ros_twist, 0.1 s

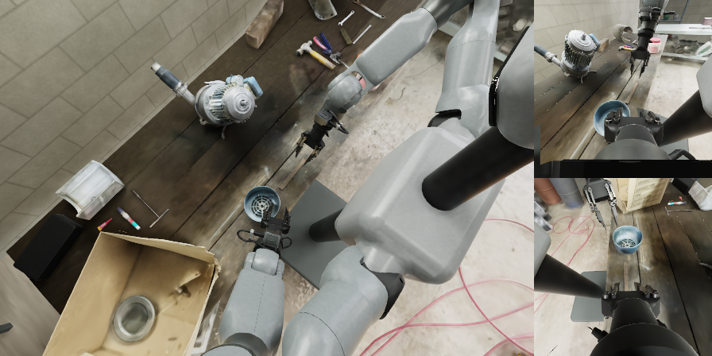R 299 -54 101, 0 50 -87, 100 0 0, 44. L 246 156 140, 30 -64 -71, -91 -42 -1, 45. Camera 191 289 956, 18 -22 -96, -78 -63 0

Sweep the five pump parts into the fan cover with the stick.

finished: true
